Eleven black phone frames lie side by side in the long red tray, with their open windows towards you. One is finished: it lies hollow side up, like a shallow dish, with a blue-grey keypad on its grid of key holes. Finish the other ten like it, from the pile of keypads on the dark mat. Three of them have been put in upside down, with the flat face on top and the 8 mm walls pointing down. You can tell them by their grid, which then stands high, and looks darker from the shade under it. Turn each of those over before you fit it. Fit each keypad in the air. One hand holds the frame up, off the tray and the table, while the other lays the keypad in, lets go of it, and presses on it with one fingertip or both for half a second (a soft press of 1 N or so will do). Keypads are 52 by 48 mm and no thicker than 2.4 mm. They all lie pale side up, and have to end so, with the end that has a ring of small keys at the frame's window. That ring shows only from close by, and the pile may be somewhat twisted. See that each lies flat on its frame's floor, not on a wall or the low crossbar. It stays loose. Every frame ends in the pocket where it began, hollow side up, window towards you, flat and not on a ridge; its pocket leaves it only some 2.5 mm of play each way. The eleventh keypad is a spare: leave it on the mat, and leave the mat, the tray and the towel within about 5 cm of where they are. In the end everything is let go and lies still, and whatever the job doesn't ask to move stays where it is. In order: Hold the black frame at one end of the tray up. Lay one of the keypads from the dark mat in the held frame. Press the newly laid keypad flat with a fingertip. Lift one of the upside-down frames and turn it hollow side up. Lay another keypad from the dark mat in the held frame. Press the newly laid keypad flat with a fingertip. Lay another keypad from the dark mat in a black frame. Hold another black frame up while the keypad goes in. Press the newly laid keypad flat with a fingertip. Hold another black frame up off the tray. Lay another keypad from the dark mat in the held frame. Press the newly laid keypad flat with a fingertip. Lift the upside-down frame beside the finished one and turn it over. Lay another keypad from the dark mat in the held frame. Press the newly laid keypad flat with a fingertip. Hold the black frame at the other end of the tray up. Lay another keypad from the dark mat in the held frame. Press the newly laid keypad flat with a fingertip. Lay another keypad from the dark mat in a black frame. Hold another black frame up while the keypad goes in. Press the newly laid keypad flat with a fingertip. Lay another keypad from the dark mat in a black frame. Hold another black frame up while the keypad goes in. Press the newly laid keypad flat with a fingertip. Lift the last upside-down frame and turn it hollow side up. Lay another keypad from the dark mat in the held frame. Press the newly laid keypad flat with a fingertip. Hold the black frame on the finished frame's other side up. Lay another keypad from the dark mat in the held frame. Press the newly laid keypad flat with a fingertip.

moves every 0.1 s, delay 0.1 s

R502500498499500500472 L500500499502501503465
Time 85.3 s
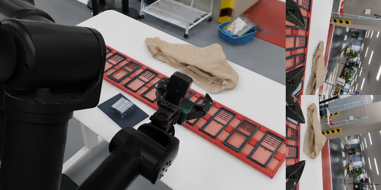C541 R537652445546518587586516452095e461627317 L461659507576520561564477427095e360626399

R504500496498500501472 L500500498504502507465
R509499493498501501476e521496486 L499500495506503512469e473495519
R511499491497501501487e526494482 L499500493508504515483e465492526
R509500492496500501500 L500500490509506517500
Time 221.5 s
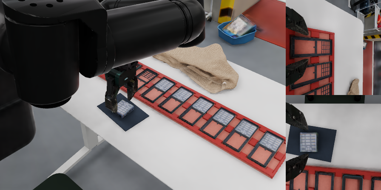C541 R483682448500600501561499579067e520572400 L434683535545571553577499436066e345576483

L499501498500501500474
L499501498500501500474
L499497499500500500479
L498492499500500500487
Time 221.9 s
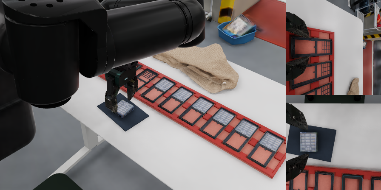C541 R482682449500600501561499579067e520572400 L434683534546571553576499435054e345575482

L500485499500501501487
L502480500500502501487
L507481493499508503490
L509485486498513506490
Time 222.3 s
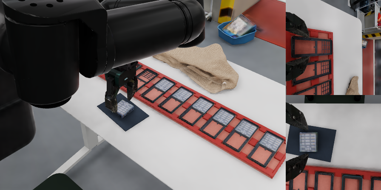C541 R482682449500600501561499579067e520572400 L434678532546574549573501431054e343572482

L513486483498516507490
L514487483497518506490
L513488482497518505490
L512489484498518505490
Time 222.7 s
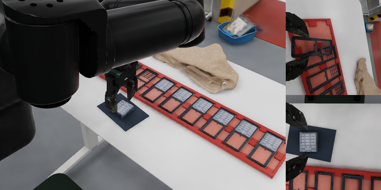C541 R482682449500600501561499579067e520572400 L439675523548581533553503415054e342569482

L513491482498519505490
L514492482498519504490
L514494481498519502490
L513496481498520501490
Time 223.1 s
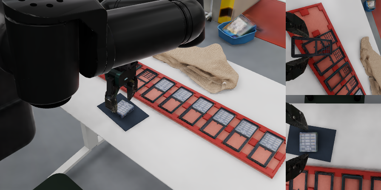C541 R482682449500600501561499579067e520572400 L444673514550585516527502404054e344568484

L512497480498520501490
L511498481498519501490
L511499481497519500490
L511500481498519499490e506507502
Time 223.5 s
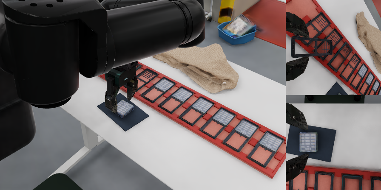C541 R482682449500600501561499579067e520572400 L449672505552586497498498400054e347568486

L511500481498519497490e505508501
L511500478497519497490
L509501480498519496490
L510501480498519495490
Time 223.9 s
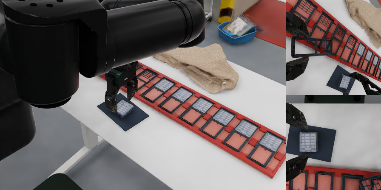C541 R482682449500600501561499579067e520572400 L454671496553582480470496405054e350571487

L508503479497518495490
L509502480497517494490
L504502488499511496490
L502503491499508497490
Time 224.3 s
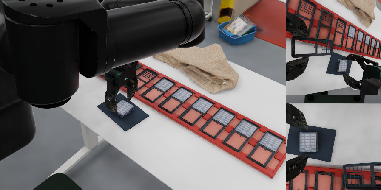C541 R482682449500600501561499579067e520572400 L458671489553578466449496414054e354573488

L504501490498509497490
L504502490499508497490
L503502492499506497490
L501502493499505498490
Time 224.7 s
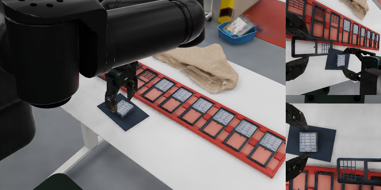C541 R482682449500600501561499579067e520572400 L460671485553574458440498420054e356575489

L501502494499505498490
L502501493499506497490
L502502493499506497490
L501502495500504499490
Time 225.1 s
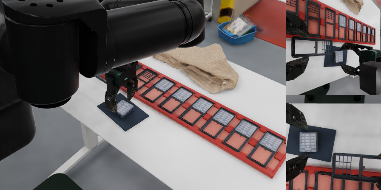C541 R482682449500600501561499579067e520572400 L461671483552571453434499425054e358576489

L499502498
Le497504498
hold
hold
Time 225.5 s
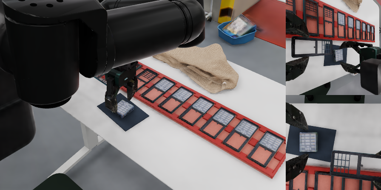C541 R482682449500600501561499579067e520572400 L461672482552571453433500426054e359577489

hold
hold
hold
hold
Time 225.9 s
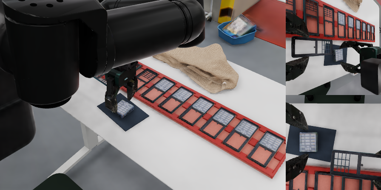C541 R482682449500600501561499579067e520572400 L461672482552572453433500426054e358577489

hold
hold
hold
hold
R500500500500500500479 L502500498
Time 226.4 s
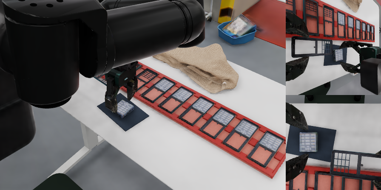C541 R482682449500600501561499579067e520572400 L461672482551572453433499426054e358578489

R500500500500500500479 L504500496
R500500500500500500483 L508499493
R500500500500500500493 L511499491
R500498500500500500495 L513498490
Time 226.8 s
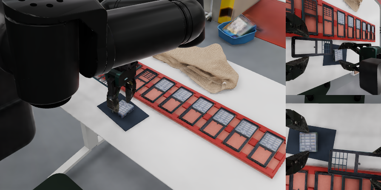C541 R482682449500600501561499579052e520572400 L462672480551572453433499426054e359578489

R500497500500500500495 L513498491
R501492499500499500495 L513498492
R502487499501499500505 L513498492
R507482498504493502500 L513498491
